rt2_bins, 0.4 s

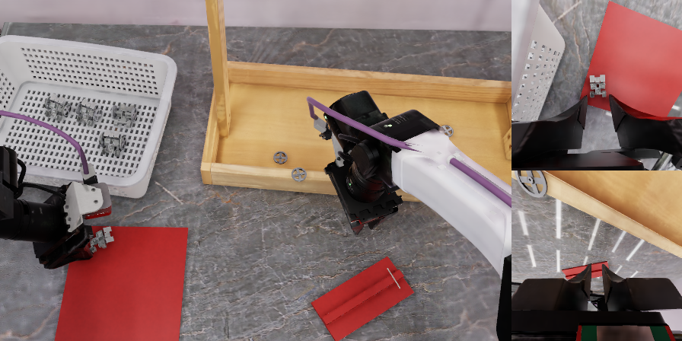R 305 -158 70, 17 1 -99, 36 -93 5, 21. L 277 286 26, 22 -57 -79, -93 -37 1, 44. Camera -23 -3 841, 47 2 -88, 3 -100 0

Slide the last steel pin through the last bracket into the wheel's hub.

0 105 105 111 123 145 142 194 128 129 129 128 128 128 117
